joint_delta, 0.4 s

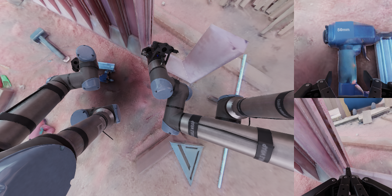R joints -8 -98 -123 -18 34 75, 427 50 254, 86 17 -48, 1 -95 -32, 0. L joints -75 -77 -147 -43 112 -71, 295 457 59, -6 38 -92, 100 -5 -8, 71. Camera 94 40 740, 11 3 -99, 9 -100 -2

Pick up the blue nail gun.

R519546510408542620500 L507471488541505502501
